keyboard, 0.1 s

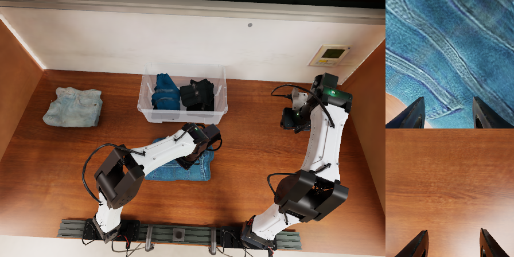R 354 657 353, 0 97 24, 100 1 -4, 41. L -10 809 267, -15 99 7, 67 5 74, 41. Camera 893, 2 89 45, 100 -2 0

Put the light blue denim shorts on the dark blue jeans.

L> a14 r13 w6 j1
